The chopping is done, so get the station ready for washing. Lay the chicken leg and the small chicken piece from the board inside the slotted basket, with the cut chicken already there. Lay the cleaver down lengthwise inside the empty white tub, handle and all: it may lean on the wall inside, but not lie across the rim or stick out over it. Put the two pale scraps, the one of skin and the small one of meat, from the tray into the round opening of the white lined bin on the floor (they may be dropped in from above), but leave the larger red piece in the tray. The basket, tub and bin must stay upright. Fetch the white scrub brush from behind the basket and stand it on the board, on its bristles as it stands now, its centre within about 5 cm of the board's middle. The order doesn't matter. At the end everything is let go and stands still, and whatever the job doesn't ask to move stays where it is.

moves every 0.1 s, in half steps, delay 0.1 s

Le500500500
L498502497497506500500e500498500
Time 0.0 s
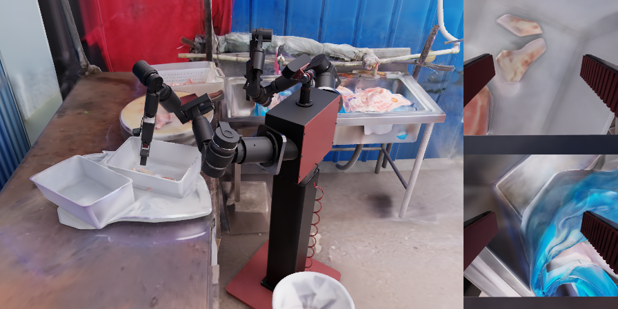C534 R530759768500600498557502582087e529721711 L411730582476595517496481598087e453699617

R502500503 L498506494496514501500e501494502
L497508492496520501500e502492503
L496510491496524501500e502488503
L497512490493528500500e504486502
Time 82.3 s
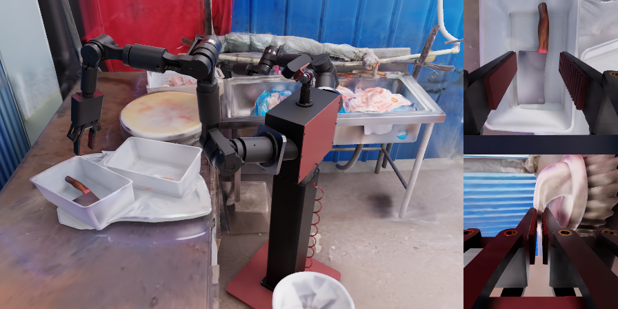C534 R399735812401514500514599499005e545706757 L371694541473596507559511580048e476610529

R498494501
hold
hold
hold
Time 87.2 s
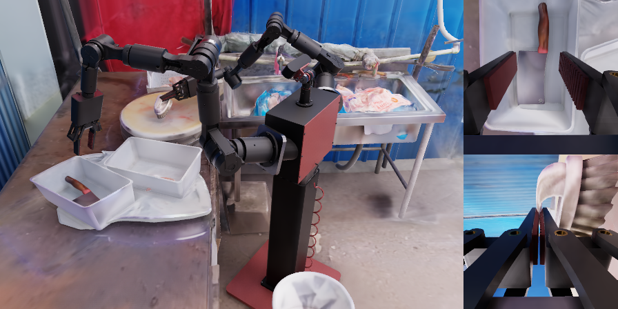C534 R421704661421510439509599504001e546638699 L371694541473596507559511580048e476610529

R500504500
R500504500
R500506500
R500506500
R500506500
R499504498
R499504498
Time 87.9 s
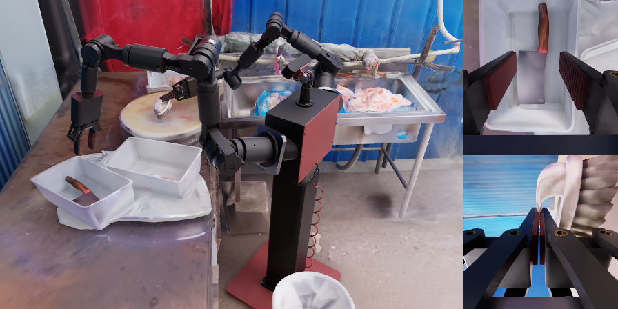C534 R421705661421510440509599504001e546639699 L371694541473596507559511580048e476610529

R500506500
R502506499
R502504499
R500504500
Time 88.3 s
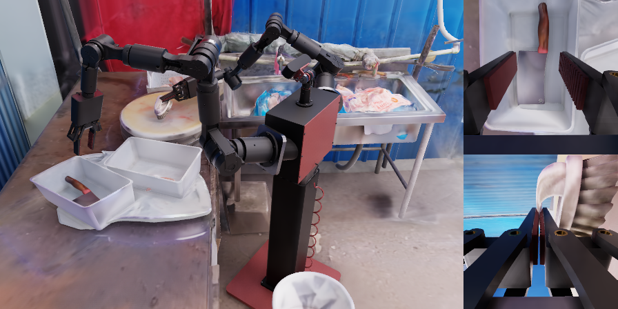C534 R420705661421510440509600504001e546639699 L371694541473596507559511580048e476610529

R500504500
R500504500
R500506500
R500506500
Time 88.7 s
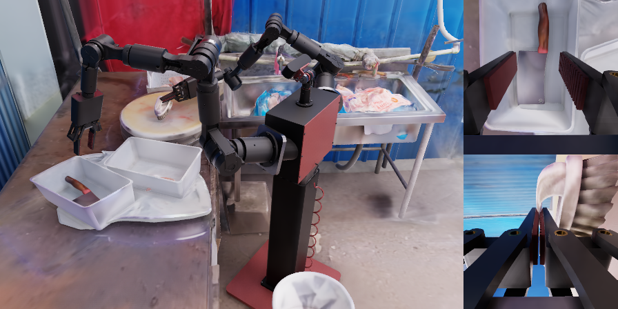C534 R420706661421510440509600504001e545640699 L371694541473596507559511580048e476610529

R499506498
R499506498
R500504500
R500504500
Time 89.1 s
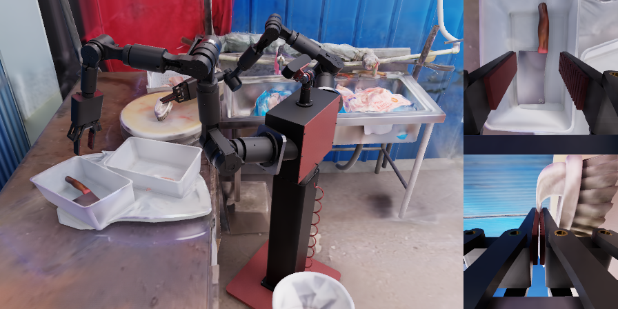C534 R420708662421510440509599504001e545640699 L371694541473596507559511580048e476610529

R500504500
R502506499
R502506499
R499506498
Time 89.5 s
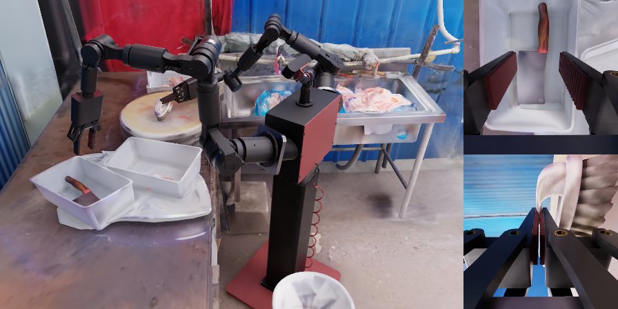C534 R420708662421509440508600504001e544641699 L371694541473596507559511580048e476610529

R499506498
R500500500
R500500500
hold
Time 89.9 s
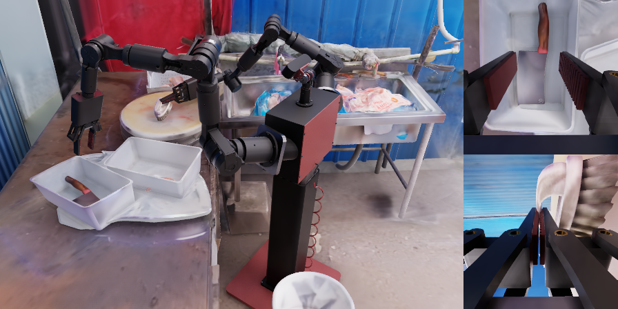C534 R420708662421509440508600504001e544641699 L371694541473596507559511580048e476610529

hold
R506502501500500500515
R508502501500500500515
R511504502500500500514
R508502501500500500505
R508502501
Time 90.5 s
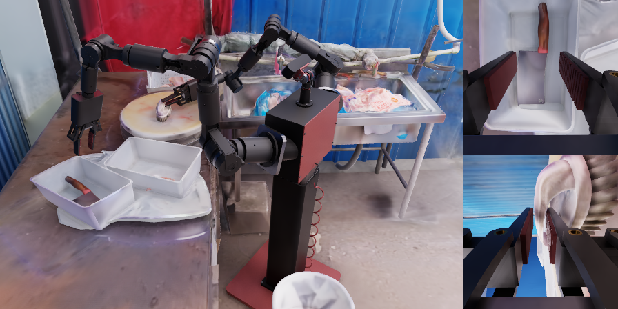C534 R422710661421510440509599504014e544641699 L371694541473596507559511580048e476610529

R508500501
R506500501
R504500502500500500518
R504502502500500500518
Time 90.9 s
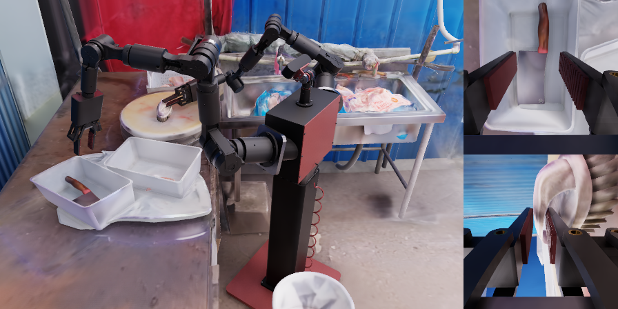C534 R423710662421510440509599504016e545640699 L371694541473596507559511580048e476610529

R504502502500500500513
R504502502
R506502501
R506502501
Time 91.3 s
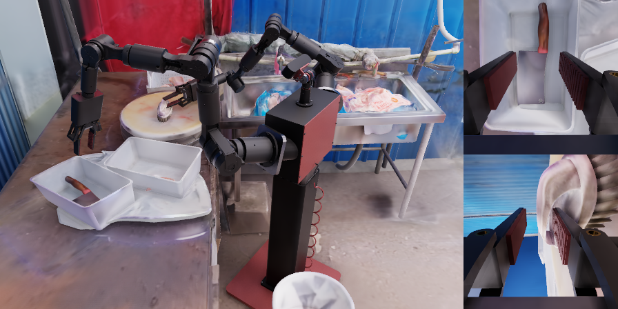C534 R424709662421509439509600504030e545640699 L371694541473596507559511580048e476610529

R504504502
R504504502
R504504502
R506502501
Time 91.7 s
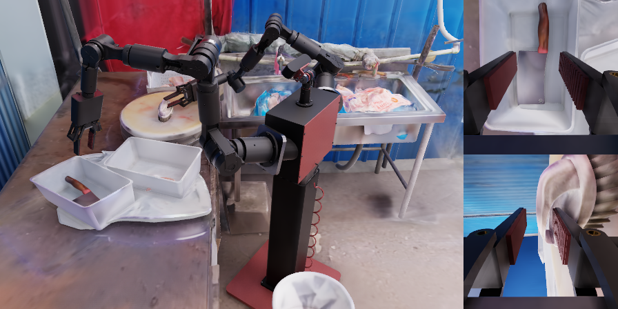C534 R425709662421509439508600504030e545640699 L371694541473596507559511580048e476610529

R506502501
R504504502
R504504502
R503502500
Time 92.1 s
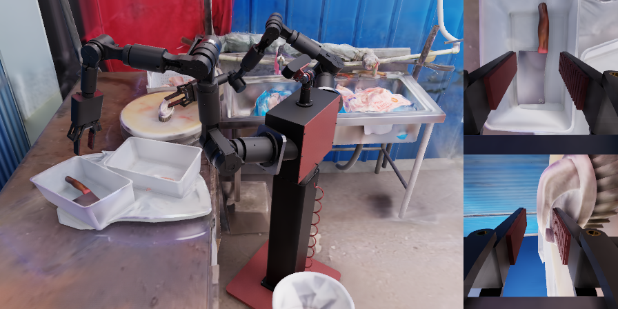C534 R426709662421509439508600504030e545639699 L371694541473596507559511580048e476610529

hold
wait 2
R503498500
R504496499
R512496499
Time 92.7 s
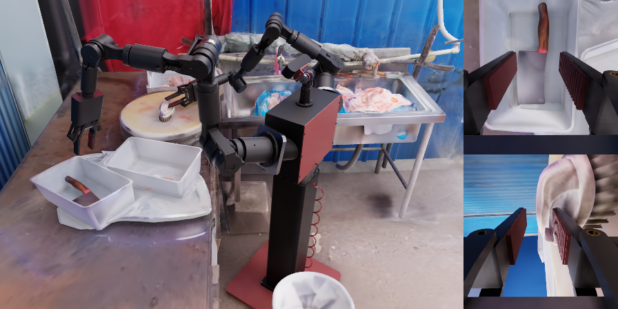C534 R426710662421509439508600504030e546639699 L371694541473596507559511580048e476610529

R519496499
R520498497
R518498497
R516498498
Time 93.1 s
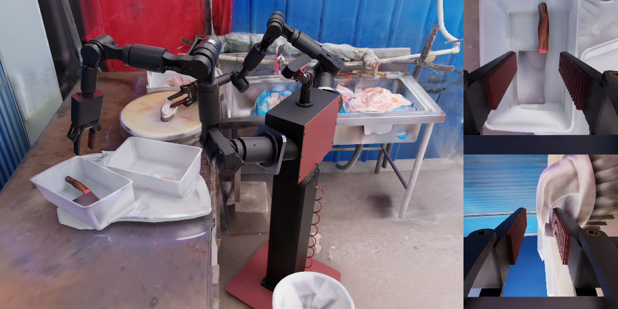C534 R430709662421509439509600504030e547638699 L371694541473596507559511580048e476610529

R514498499
R512498499
R512500499
R510498497
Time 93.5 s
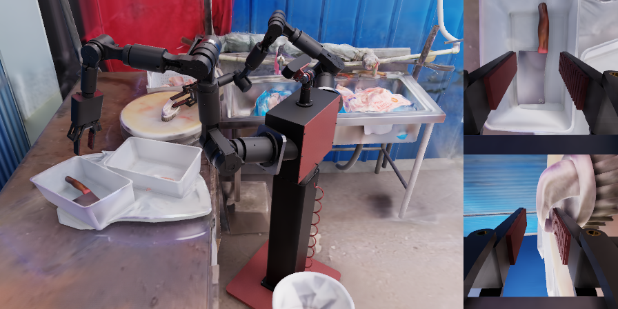C534 R433709661421509439509600504030e548636698 L371694541473596507559511580048e476610529

R509498498
R507498500
R507498500
R507498500
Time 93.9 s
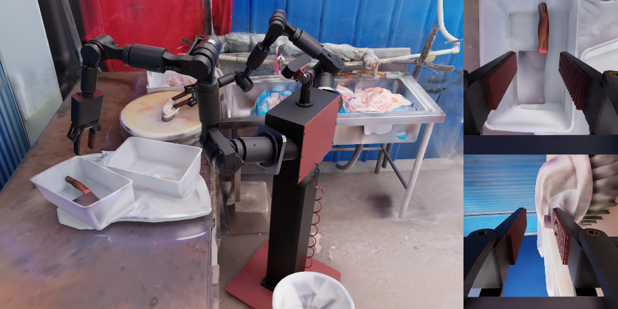C534 R434709661421510440509600504030e549635698 L371694541473596507559511580048e476610529

R507498500
R506498498
R504498499
R504498499
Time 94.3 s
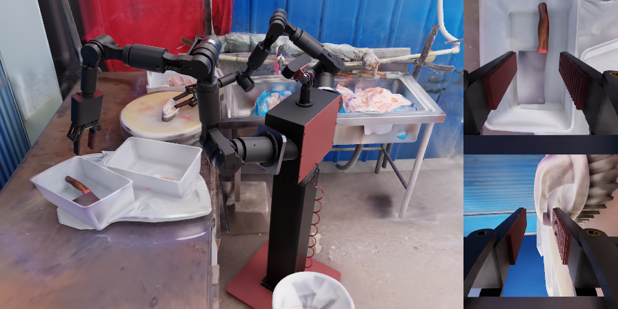C534 R436710661421510440509599504030e550635698 L371694541473596507559511580048e476610529

R504498499
R504498499
R504498499
R504498499
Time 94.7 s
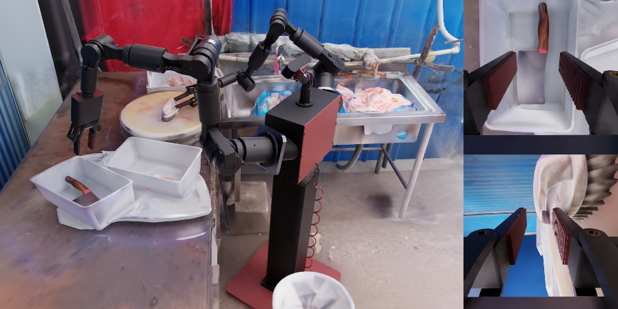C534 R437710661421510440510599504030e550634698 L371694541473596507559511580048e476610529

R504498499
R504498499
R504498499
R504498499
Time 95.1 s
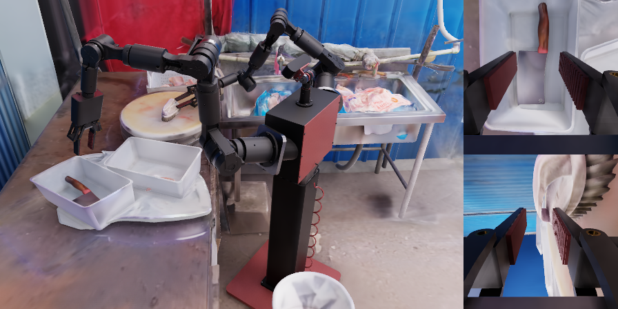C534 R438710661421510439510599504030e550634698 L371694541473596507559511580048e476610529

hold
hold
hold
hold
R515466507500500500521
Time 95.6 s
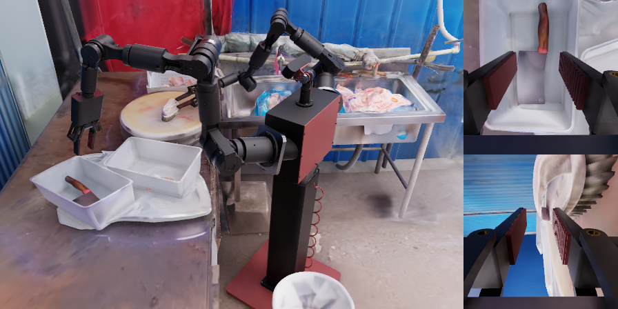C534 R438710661421510439510599504030e552633698 L371694541473596507559511580048e476610529

R528432511500500500521
R534412512501500502517
R535412514501500502505
R535412514
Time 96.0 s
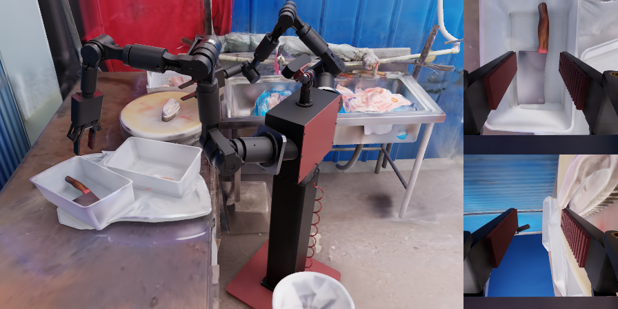C534 R443696663421510440509599504050e561625698 L371694541473596507559511580048e476610529

R537414513
R522446506
R507480502
hold
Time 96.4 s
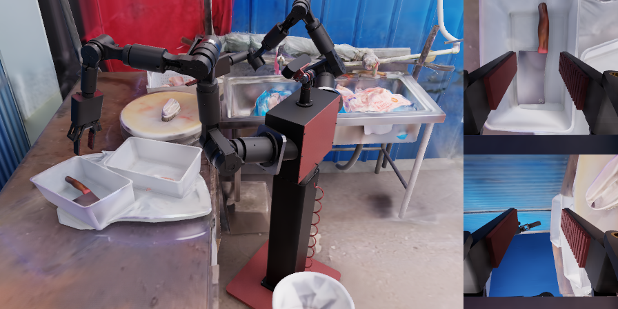C534 R449682665421509439508600504050e573617699 L371694541473596507559511580048e476610529

hold
hold
hold
hold
